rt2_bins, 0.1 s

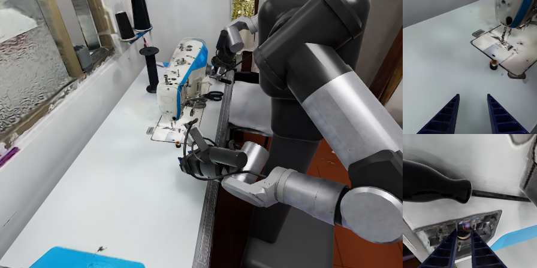R 407 -501 2, 33 -26 -91, 93 26 26, 20. L 254 200 79, 80 -38 -47, -43 -90 0, 40. Camera -20 658 652, 31 -67 -67, -91 -41 -1

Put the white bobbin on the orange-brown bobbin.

0 127 129 133 129 128 128 232 128 128 128 128 128 128 155
